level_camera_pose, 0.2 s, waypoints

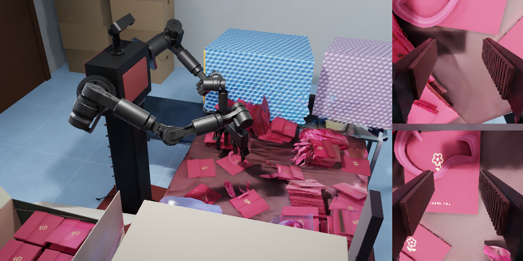R 215 1186 1513, 10 95 31, 59 19 -78, 46. L 136 1205 1618, 2 100 -1, -71 1 -71, 49. Camera 1280, 0 56 83, 100 0 0
R554796628510595531559519422046 L534801655502600499429501429049

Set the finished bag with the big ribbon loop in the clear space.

R554797629510595531559519421048 L534801655502600500427501432050
